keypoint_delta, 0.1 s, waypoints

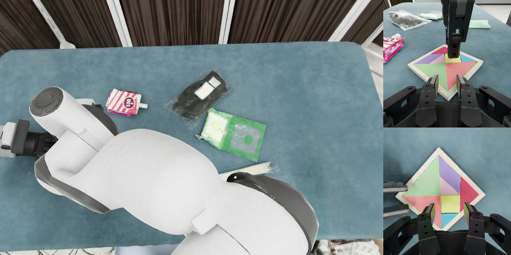R -282 785 240, 0 100 0, 100 0 7, 45. L -371 806 250, 90 45 0, 0 0 -100, 29. Camera 833, 0 93 37, 100 0 0

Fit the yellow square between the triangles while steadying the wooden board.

R503483491507500499498499499 L499511497499502501498502501
